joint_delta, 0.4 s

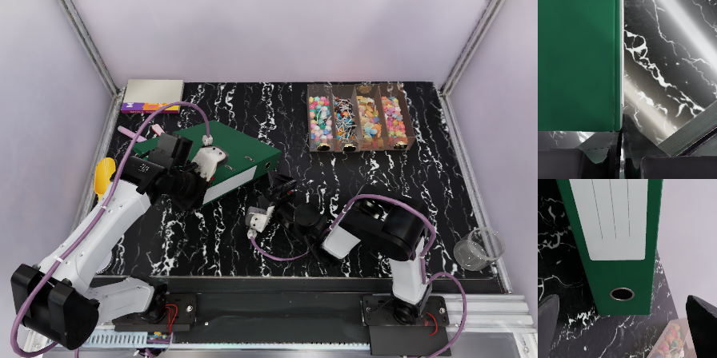R joints 56 113 30 78 10 -60, 297 36 105, 69 72 -7, 40 -29 87, 86. L joints -23 67 59 -55 10 17, 221 193 167, 35 -33 -88, -67 -74 2, 2. Camera -176 9 949, 51 2 -86, 1 -100 -2

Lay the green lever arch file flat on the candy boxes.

R512534498549487473501 L499499499493495504498
